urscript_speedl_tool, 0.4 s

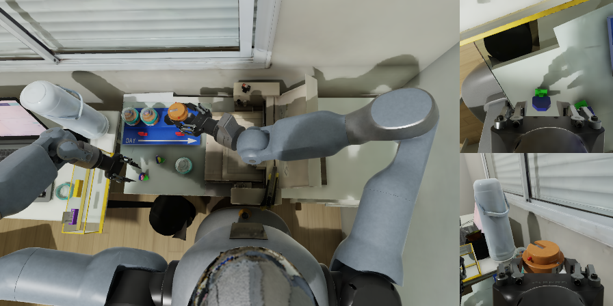R -207 796 320, -83 31 47, 52 9 85, 64. L -394 958 140, 42 89 -15, 37 -1 93, 48. Camera 1002, -4 97 22, 100 5 0

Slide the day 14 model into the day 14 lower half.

speedl(in_tool([0.000, 0.000, 0.000, 0.00, 0.00, 0.00]), a=5) # right
rq_move(198) # right
speedl(in_tool([0.000, -0.001, 0.026, 0.00, 0.00, 0.00]), a=5) # left
rq_move(136) # left
